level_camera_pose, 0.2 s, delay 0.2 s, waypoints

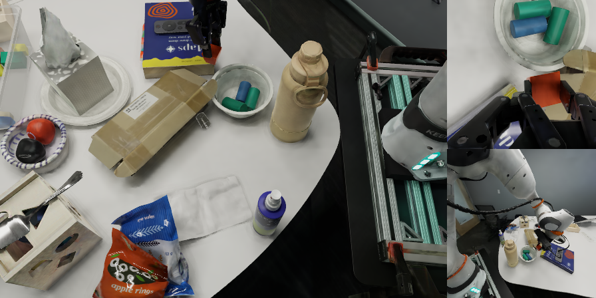R -26 606 580, 9 94 -32, -50 -23 -84, 38. Camera 727, 0 89 46, 100 0 0
R493652395509594468450477416038

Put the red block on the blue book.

R488651402510595469449478417027
